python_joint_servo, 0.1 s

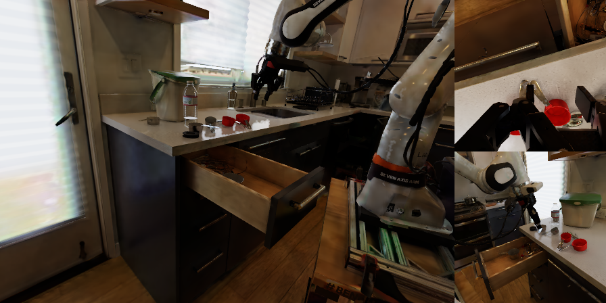R joints -17 -20 2 -145 -6 142 24, 474 -137 160, 25 -16 -96, 57 82 1, 46. Camera 155 746 231, 44 -84 -32, -87 -48 7
arm.servo_j([-0.295, -0.353, 0.038, -2.531, -0.106, 2.485, 0.423])
arm.gripper.move(0.046)

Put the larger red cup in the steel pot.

arm.servo_j([-0.382, -0.082, 0.036, -2.349, -0.213, 2.599, 0.562])
arm.gripper.move(0.047)
